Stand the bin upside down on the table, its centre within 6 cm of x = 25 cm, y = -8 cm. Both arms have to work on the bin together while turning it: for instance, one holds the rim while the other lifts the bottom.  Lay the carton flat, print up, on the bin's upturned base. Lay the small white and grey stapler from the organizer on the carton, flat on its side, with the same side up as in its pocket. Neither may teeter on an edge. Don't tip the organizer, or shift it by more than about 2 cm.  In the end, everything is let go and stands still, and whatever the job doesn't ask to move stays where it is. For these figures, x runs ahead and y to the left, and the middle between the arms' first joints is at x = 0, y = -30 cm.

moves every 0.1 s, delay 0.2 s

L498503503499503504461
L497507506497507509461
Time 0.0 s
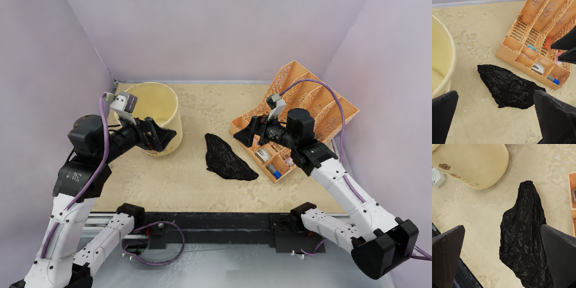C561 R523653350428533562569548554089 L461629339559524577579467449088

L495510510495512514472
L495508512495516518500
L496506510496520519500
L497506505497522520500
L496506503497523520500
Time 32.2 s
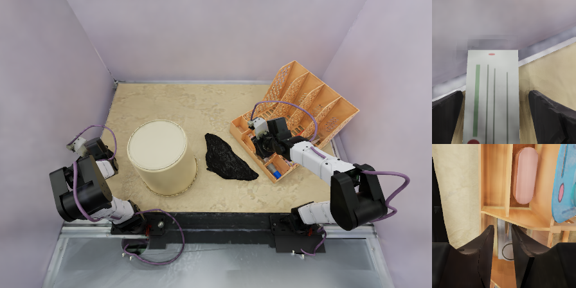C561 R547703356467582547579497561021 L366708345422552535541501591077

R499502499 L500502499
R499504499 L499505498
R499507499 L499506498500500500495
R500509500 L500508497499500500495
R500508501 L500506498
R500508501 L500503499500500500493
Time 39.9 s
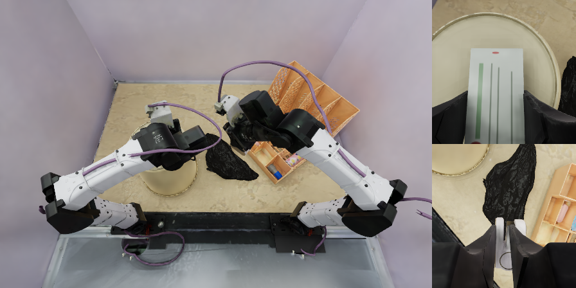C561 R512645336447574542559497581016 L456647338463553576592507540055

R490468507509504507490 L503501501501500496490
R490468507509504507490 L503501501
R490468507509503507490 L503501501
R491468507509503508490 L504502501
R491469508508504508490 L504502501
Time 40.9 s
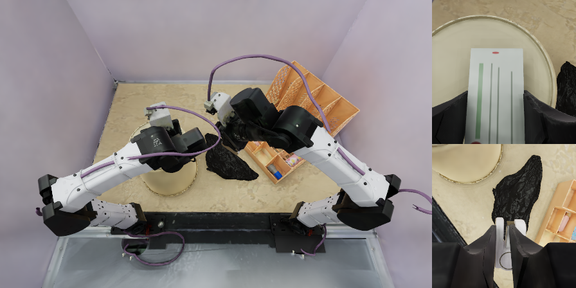C561 R505638333443571541555495583016 L457648339465551579592502540055

R497476509508505507490 L499499499499500501521
R497476510508504507490 L499499499499500501519
R497477509507504507490 L498498500
R496480507506503507490 L498497500
R497486505504502505490 L498497500
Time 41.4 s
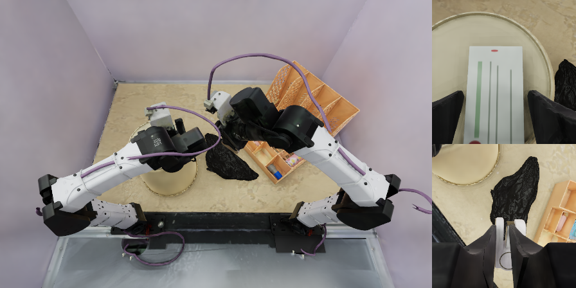C561 R505636334444570544557494582016 L458648339466552578592501540075

R498492502502501504490 L498497500
R500494500 L497496500
R501496499 L497496501
R501499498 L498496501
L499496501
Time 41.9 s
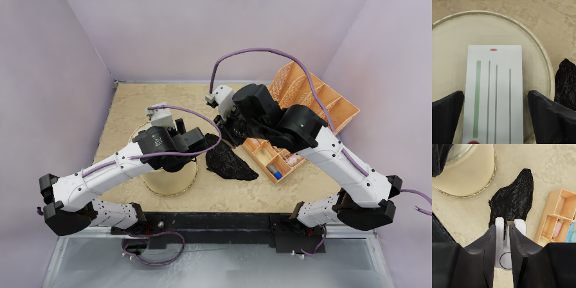C561 R504632336441565549559493580016 L458649339465552578592502540075

R500503499 L499496501
R500503500 L500496501
R500503499 L500496501
R500503500 L500497501
R500503499 L499498501
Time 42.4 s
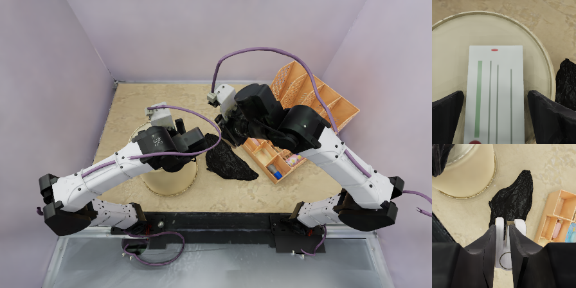C561 R505631335441564549559493580016 L458648338465552578592502540075

R500503500
R500503500
R500503500
R500503500
R500503499 L500489498504502501500
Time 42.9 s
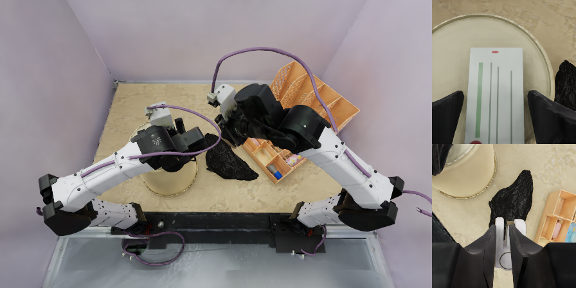C561 R505631335441564549559493580016 L457648339465551578592502540075

R500503499 L499478496508504503500
R499502499 L488470496509508503513
R499502500 L476467496509510503513
R492500499501499500490 L460473499505511502509
R484498498 L453482501502512502500
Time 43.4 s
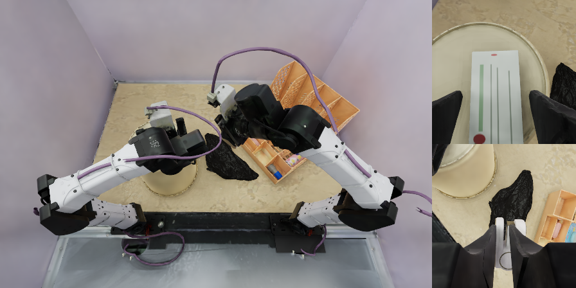C561 R505631335441564549559493580016 L457642338468546583594502535083

R479497498502500501490 L457493504498512504500
R468493499503500503490 L468499506495516504500
R463488501504502505490 L477501508493520503500
R459482502506503507490 L482503511492522503500
R456480502506503508490 L484500511493525501500
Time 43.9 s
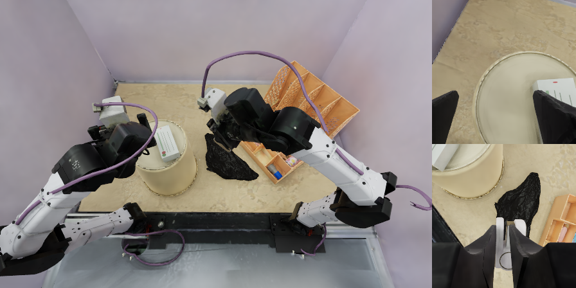C561 R498633333440565546556493583016 L433633336471542586595499532087

R456480502506504508490 L486498513495528500500
R458480503506504508490 L489497514497531499500
R456482503506504508490 L491493516499534498500
R456484503506504508490 L493488518501536497500
R461485504506504507490 L498484520504535497500
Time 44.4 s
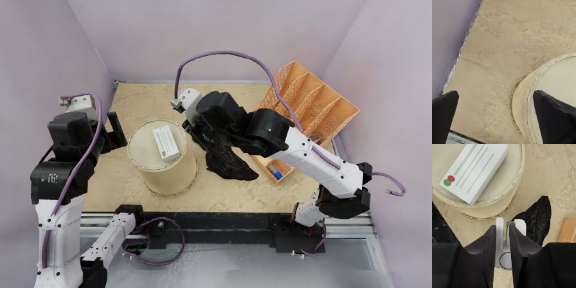C561 R482629331435559548555493583016 L413635335472552581595504530087

R464489506505504506490 L509486519505532498500
R469491508504504505490 L522490516506528499500
R473493509503504505490 L527489512507523499500
R478494507503503504490 L520487509508516499500
R482495506502503503490 L516487508508512499500
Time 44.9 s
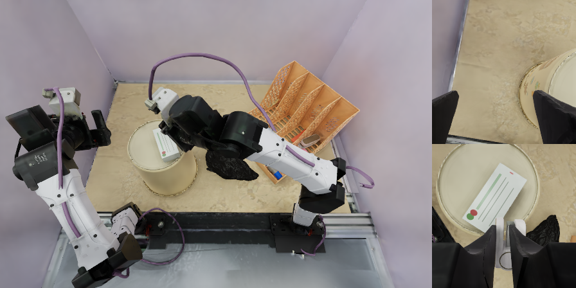C561 R467627331433554551556493582016 L407635338491558581599501510087

R485494505502503503490 L514487507508510500500
R486493505502503503490 L512488507507509500500
R489497504502503502490 L508490507506507500500
R489498503502502501490 L505492507504505499500
R490499503 L502496505503502499500
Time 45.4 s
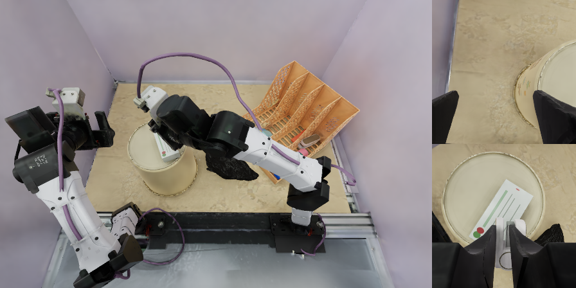C561 R461627332432552551557493582016 L411632338498553585600501502087

R489497504502502501490 L501498503
R493498503 L499501502
R496498503 L499503500
R499498502 L499504500
R500498502 L499504499
